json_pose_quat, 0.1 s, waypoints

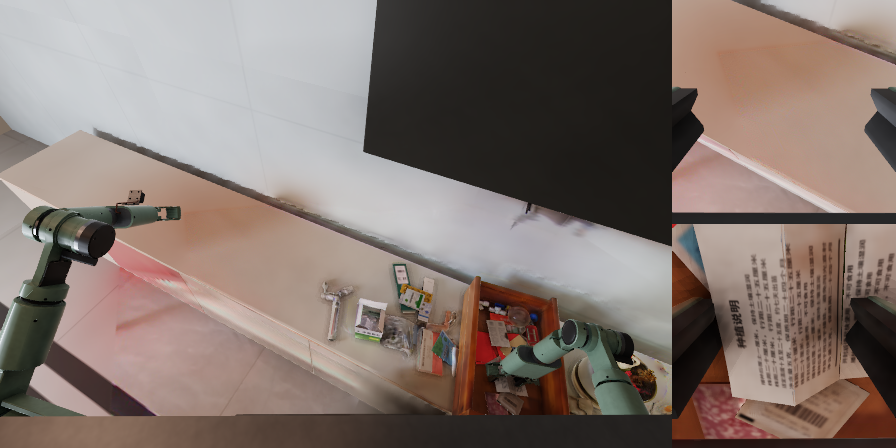R 363 -492 32, 0 2 -100, -17 -98 -2, 59. L 670 439 391, 72 -2 -69, 0 -100 2, 75. Base. Camera 103 0 1000, 66 -1 -75, -1 -100 1
{"right": {"position": [0.363, -0.492, 0.032], "rotation": [0.010, -0.996, 0.088, -0.001], "gripper": 0.059}, "left": {"position": [0.670, 0.439, 0.391], "rotation": [0.012, 0.919, 0.003, 0.394], "gripper": 0.075}, "base": [0.000, 0.000, 0.000]}

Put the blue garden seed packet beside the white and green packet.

{"right": {"position": [0.362, -0.493, 0.031], "rotation": [0.000, -0.996, 0.086, 0.000], "gripper": 0.055}, "left": {"position": [0.670, 0.438, 0.391], "rotation": [0.014, 0.918, 0.002, 0.397]}, "base": [0.000, 0.000, -0.001]}
